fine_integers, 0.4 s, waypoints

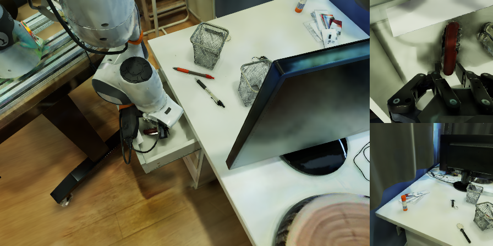R 383 190 -124, 7 12 -99, -78 63 3, 37. Camera 668 -36 626, -30 34 -89, 75 66 1
38324,19031,-12434,-13031,27298,1248,3653

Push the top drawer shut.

38364,18733,-11738,-13221,27025,1121,3743
